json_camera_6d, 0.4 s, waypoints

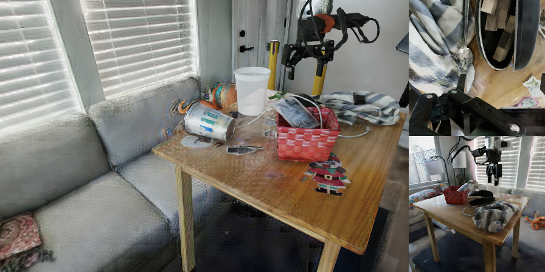R 307 -177 744, 7 88 48, -98 15 -13, 88. Camera 337, -6 -88 -48
{"arm": {"position": [0.307, -0.177, 0.744], "rotation": [0.186, 0.457, -0.870, -0.980, 0.149, -0.131], "gripper": 0.088}}

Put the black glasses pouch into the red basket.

{"arm": {"position": [0.300, -0.181, 0.748], "rotation": [0.169, 0.461, -0.871, -0.984, 0.129, -0.122], "gripper": 0.088}}
